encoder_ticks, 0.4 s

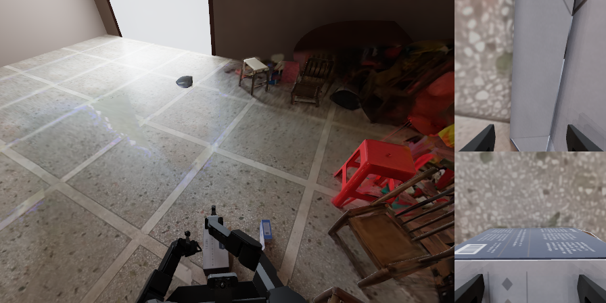R joints -48 -10 66 -40 -56 -45 53, 542 55 172, 30 2 -95, 0 -100 -2, 69. L joints 18 -23 -30 67 69 9 -67, 400 172 107, 2 -57 -82, 10 -82 56, 52. Camera -48 -16 1464, 70 -3 -71, -5 -100 -1
1500,1936,2794,1588,1414,1531,2647,69,2257,1786,1705,2808,2838,2150,1281,52

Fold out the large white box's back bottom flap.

1505,1935,2798,1595,1412,1534,2647,70,2268,1767,1684,2781,2826,2077,1287,52
